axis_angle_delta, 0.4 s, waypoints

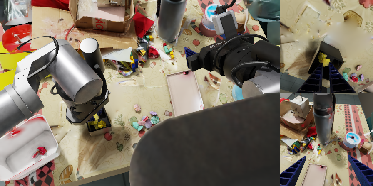R 435 -221 179, 80 12 -59, 15 -99 0, 103. L 356 104 54, 0 0 -100, 50 -86 0, 16. Camera 101 46 836, 34 -10 -93, -27 -96 0

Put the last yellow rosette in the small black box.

right position: -2.4 3.5 -1.8; rotation: -0.11 0.98 -0.13 23.4; gripper: 3.2
left position: 0.0 0.4 2.2; rotation: 0.35 -0.93 0.09 0.1; gripper: 3.1
